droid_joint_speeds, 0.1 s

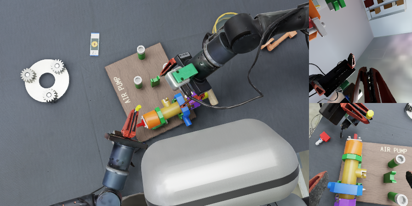R joints 31 143 -58 6 -50 -27, 333 -26 193, -19 66 -73, 96 28 0, 87. L joints 29 134 -45 -10 -59 -73, 302 92 161, 85 -52 11, 45 81 38, 3. Camera 166 75 1037, 17 -5 -98, -26 -96 0

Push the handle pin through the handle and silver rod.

[0.10, 0.36, -0.17, 0.14, 0.08, -0.02, 0.04, 0.00, 0.00, 0.00, 0.00, 0.00, 0.00, 1.00]
